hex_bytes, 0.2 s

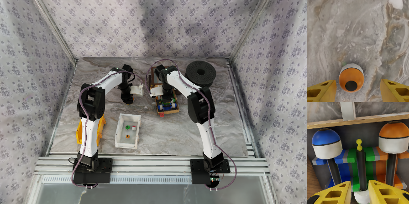R 77 887 515, 1 100 -3, -7 3 100, 18. L -144 917 537, 20 98 -4, 1 -5 -100, 46. Camera 952, 0 87 49, 100 0 0

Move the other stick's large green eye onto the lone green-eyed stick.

81D8258017E9827947CFD8058007FF7FC80D801809
